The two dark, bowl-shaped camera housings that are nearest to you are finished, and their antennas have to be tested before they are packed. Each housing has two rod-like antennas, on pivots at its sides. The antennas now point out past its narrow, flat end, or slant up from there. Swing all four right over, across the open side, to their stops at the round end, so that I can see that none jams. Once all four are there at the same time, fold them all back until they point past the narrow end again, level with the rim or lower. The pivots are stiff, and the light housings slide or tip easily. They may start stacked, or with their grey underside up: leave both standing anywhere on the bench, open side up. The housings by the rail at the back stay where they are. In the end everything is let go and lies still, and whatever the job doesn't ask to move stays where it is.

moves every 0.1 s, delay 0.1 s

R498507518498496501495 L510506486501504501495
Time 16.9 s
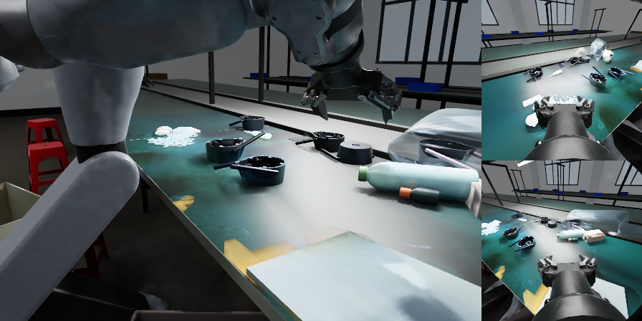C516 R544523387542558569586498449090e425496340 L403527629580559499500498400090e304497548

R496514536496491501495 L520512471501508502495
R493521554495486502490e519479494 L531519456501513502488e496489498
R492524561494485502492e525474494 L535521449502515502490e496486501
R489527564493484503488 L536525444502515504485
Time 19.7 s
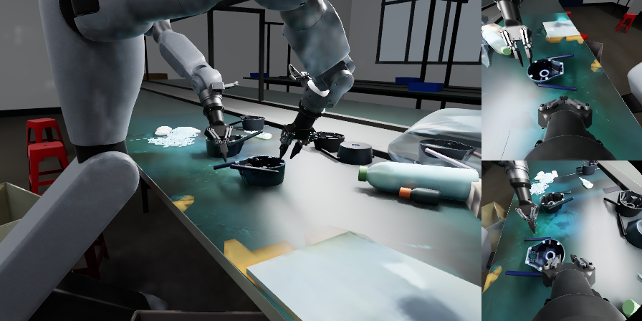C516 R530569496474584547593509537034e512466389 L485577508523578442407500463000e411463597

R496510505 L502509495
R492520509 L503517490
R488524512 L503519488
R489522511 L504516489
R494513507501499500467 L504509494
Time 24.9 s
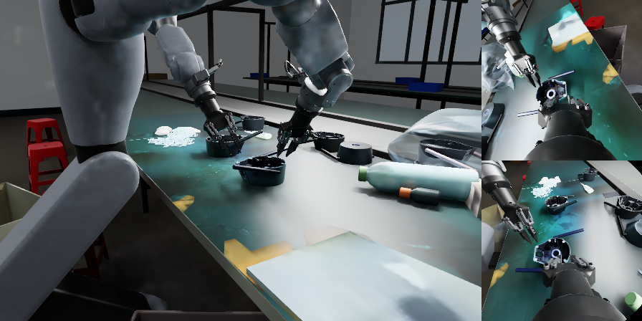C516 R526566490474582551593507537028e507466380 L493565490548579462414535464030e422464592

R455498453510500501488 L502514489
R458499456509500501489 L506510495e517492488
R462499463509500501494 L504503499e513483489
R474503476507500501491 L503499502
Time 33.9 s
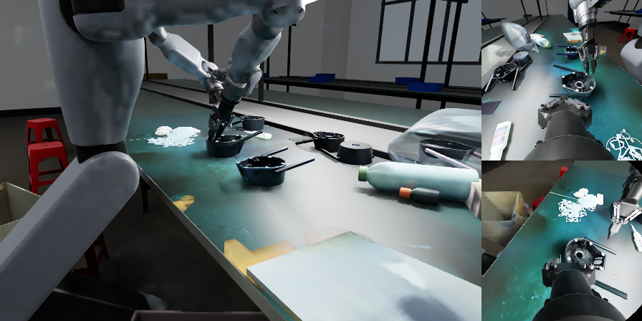C516 R472568554464584541566491575031e517468443 L487567594534568435410503457000e400465600

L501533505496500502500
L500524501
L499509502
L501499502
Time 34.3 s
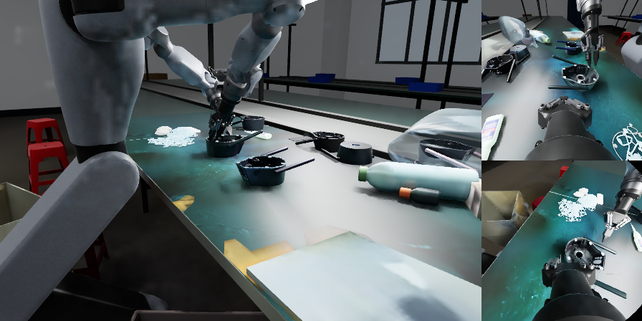C516 R472568554465584541566491575031e517468444 L487576596532567433410500457000e405475599

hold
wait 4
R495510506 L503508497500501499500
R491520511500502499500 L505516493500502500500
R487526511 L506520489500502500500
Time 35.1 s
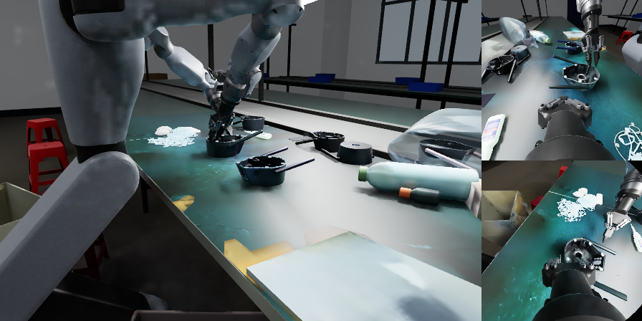C516 R471570556465584542566490574031e517469445 L488578596532567433409500458000e406476599

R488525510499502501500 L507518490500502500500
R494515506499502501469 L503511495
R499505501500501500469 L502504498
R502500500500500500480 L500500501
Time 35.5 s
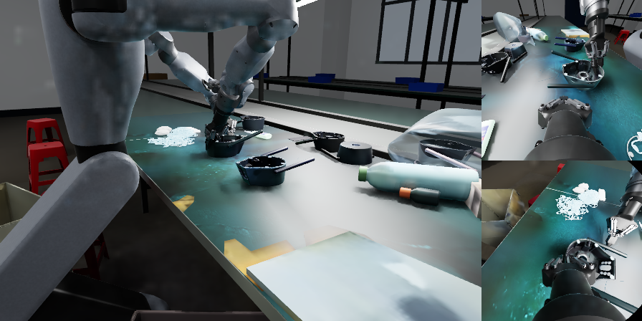C516 R467578559466584542568491573014e515474450 L490583593530567432409500459000e410480598

R501500499500500500494 L500500499
R501500500500500500494 L500500498
R500500500500500500494
L505499487
L510499476
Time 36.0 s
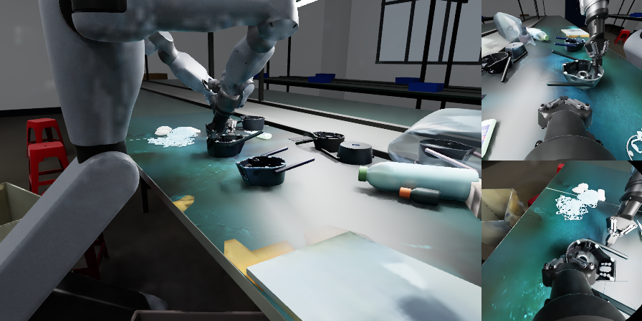C516 R467578559466584542568491573008e515474450 L490583592531567432409501459000e410480598

L509491479
L505486488
L501471496
L497459497
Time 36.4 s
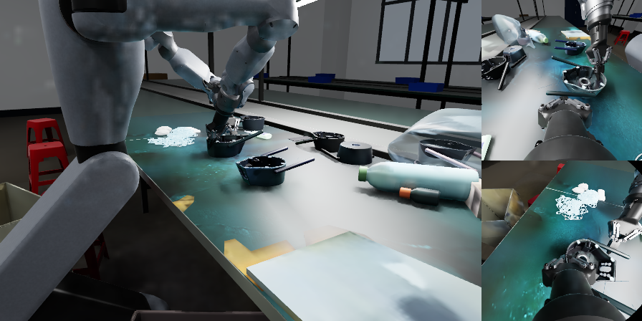C516 R467578559466584542568491573008e515474450 L493579586530567432409500460000e408474598

L489453493e465473508
Re499495503 L480455488e456474508
Re499495503 L470462482
L465469478
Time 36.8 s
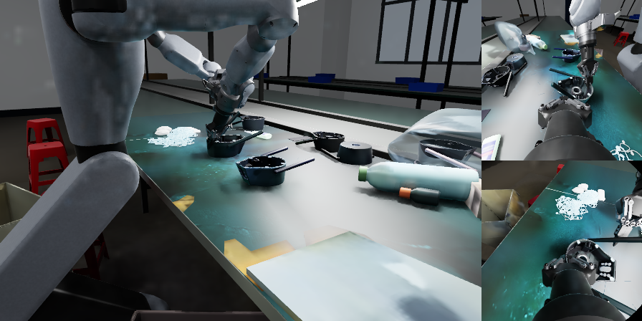C516 R467578559466584542568491573008e515474451 L486563584530567433409500459000e394464601

L458484475
L456493474
L455509475
L458518476
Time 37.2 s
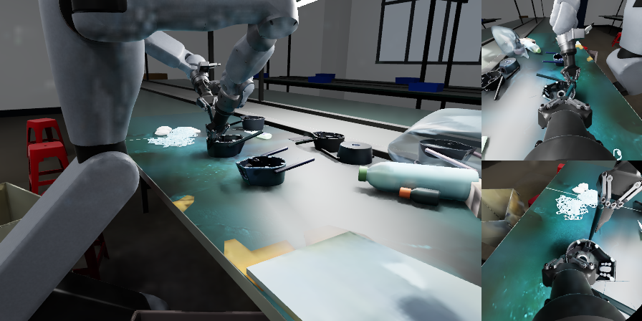C516 R467578559466584542568491573008e515473451 L470557577531567433409501459000e374460602

L465527480
L472531485
L481530490
L486527493
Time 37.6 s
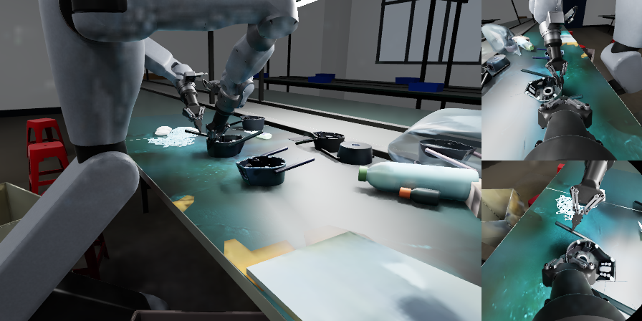C516 R467578559466584542568491573008e515473451 L458567570531566432409501459000e364464601

L493515497
L492511500
L485492515
L479474528
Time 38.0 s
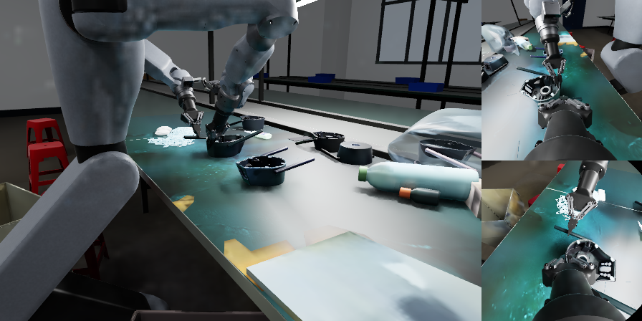C516 R467578559466584542568491573008e515473451 L458570569532565431409502460000e365465601

L488479525
L501492510
hold
hold
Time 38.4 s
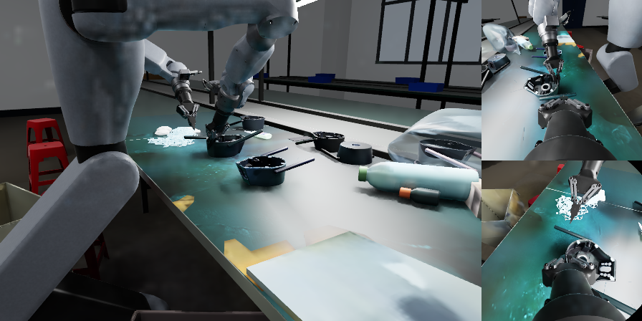C516 R467578559466584542568491573008e515473451 L452564576530566432408501460000e358464599

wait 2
R500500499500500500522 L511499488510500501518
R500500499500500500522 L523498476519499502518
R506486493500500500521 L528491466518501500529
R511471486500500500508 L522493469516502501518
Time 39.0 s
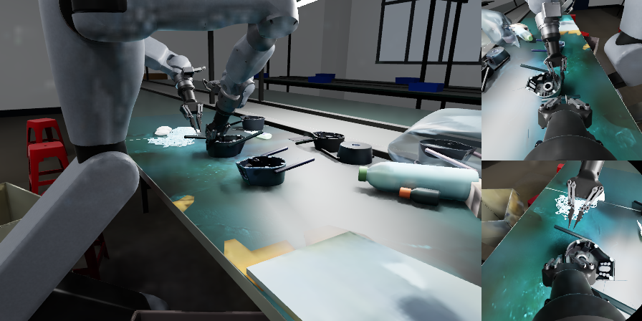C516 R468577559466584542568491573026e516472449 L458565572530578445409505458018e357463599

R518461488502503501496 L515504477509502501511
R519460491503505503500 L511511480503502499500
R524468495503507505489 L503511491
R527475498504508505493 L498505495
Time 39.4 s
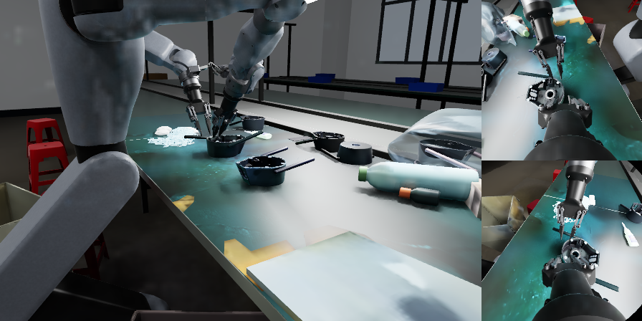C516 R476563554466582546572491568025e518466439 L464567564529584454409509460032e362460600

R535486499505509506487
R542493499505510506490
R546502499504510506489e502509480
R543504499505510506494
